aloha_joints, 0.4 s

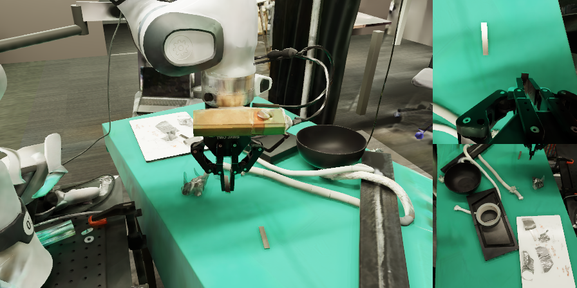R joints -11 -8 16 -154 -1 145 -75, 406 19 102, 0 -6 -100, -98 19 -1, 9. Camera 260 -487 493, 21 84 -50, 97 -24 0
[-0.198, -0.138, 0.272, -2.683, -0.017, 2.523, -1.302, 0.11]

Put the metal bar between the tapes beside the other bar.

[-0.266, -0.037, 0.190, -2.654, -0.076, 2.610, -1.423, 0.00]
